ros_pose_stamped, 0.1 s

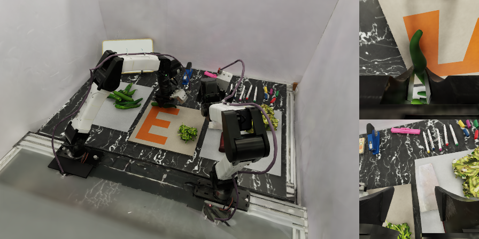R 360 -195 142, 93 -5 -37, -11 -98 -14, 88. L 379 65 23, -5 -15 -99, -99 13 3, 17. Camera -427 -285 829, 66 21 -72, 30 -95 -1
right_pose: {position: {x: 0.3596, y: -0.1949, z: 0.1423}, orientation: {x: -0.824, y: 0.084, z: -0.559, w: 0.027}}
right_gripper: {position: 0.0878}
left_pose: {position: {x: 0.3789, y: 0.0654, z: 0.0232}, orientation: {x: 0.657, y: -0.750, z: 0.040, w: 0.069}}
left_gripper: {position: 0.0174}

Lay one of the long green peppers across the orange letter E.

right_pose: {position: {x: 0.3597, y: -0.1949, z: 0.1425}, orientation: {x: -0.824, y: 0.084, z: -0.559, w: 0.027}}
left_pose: {position: {x: 0.3803, y: 0.0641, z: 0.0258}, orientation: {x: 0.657, y: -0.750, z: 0.043, w: 0.067}}
left_gripper: {position: 0.0000}
